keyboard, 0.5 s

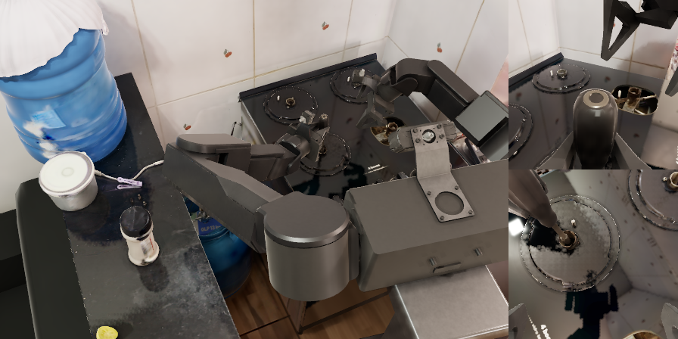R 280 1006 977, -55 83 7, 12 -1 99, 99. L 174 1019 930, 65 13 74, 75 1 -66, 25. Camera 1148, 0 79 61, 100 1 0

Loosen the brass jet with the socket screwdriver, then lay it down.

L> f10 w1 x25
